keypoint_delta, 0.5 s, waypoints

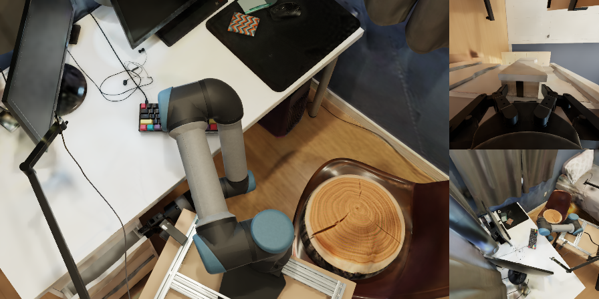R -287 1800 430, -81 10 -57, -8 -99 -7, 78. Camera 1603, 0 92 39, 100 0 0

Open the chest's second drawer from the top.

R532501469527494466530503465
